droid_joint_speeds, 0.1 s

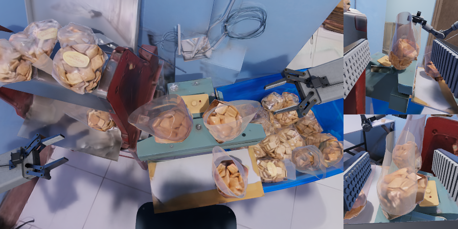R joints -51 74 114 -68 102 118 -78, 473 -185 307, -27 93 -24, 94 30 14, 64. L joints 84 90 -138 -103 -110 92 55, 333 385 241, 40 -91 11, -91 -39 14, 63. Camera 191 74 896, 36 2 -93, 4 -100 0

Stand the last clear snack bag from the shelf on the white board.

[0.00, 0.00, 0.00, 0.00, 0.00, 0.00, 0.00, 0.19, -0.39, -0.29, -0.04, 0.73, 0.52, 0.17, 0.29, 0.20]
